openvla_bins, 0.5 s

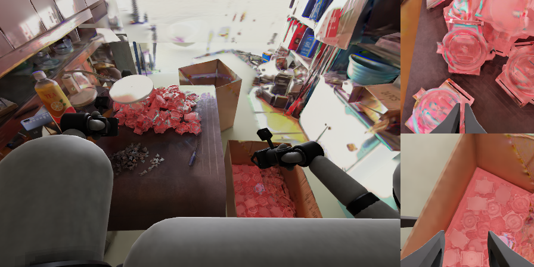R 233 103 744, -33 19 92, 90 -21 37, 37. L -348 -22 727, -3 0 100, 100 -2 3, 4. Base. Camera 928, 1 -69 -72

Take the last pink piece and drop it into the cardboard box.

105 96 95 125 108 130 108 169 144 104 156 155 160 0 128 128 128
